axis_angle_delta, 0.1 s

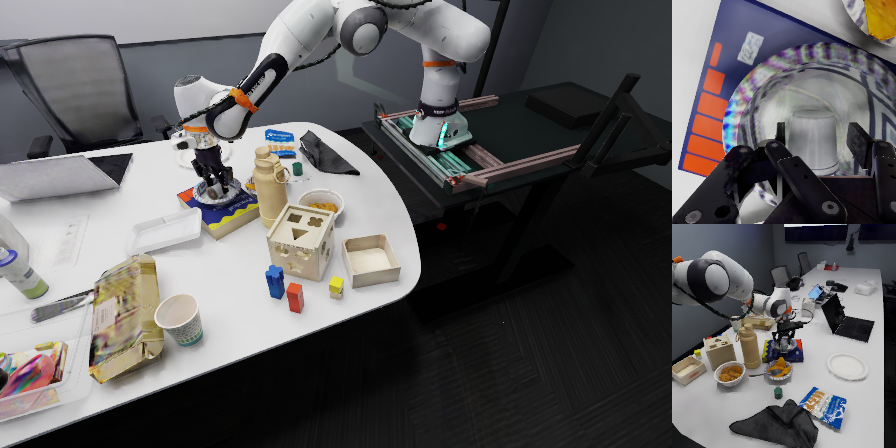R 751 -57 78, 0 0 -100, -70 71 0, 56. Camera 710 888 732, -27 -68 -68, -93 36 0

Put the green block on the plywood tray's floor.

position: 0.0 0.1 1.5; rotation: -0.13 -0.77 -0.63 0.5; gripper: 5.6
